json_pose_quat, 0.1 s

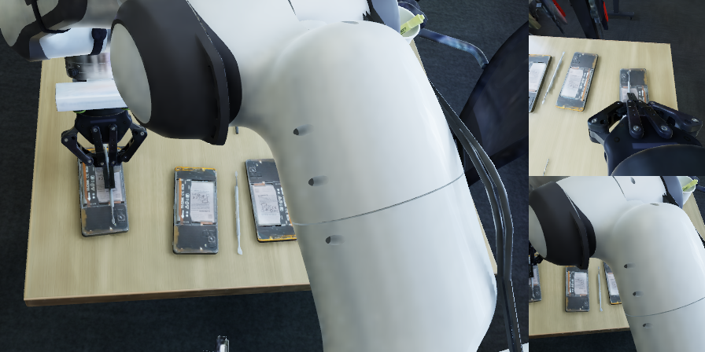R 491 255 27, -55 -10 -83, -14 99 -3, 4. Camera -32 211 850, 53 -21 -82, -9 -98 19
{"arm": {"position": [0.491, 0.255, 0.027], "rotation": [0.287, 0.062, -0.955, 0.032], "gripper": 0.004}}

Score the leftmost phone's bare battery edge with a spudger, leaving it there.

{"arm": {"position": [0.490, 0.264, 0.029], "rotation": [0.293, 0.056, -0.954, 0.018], "gripper": 0.000}}
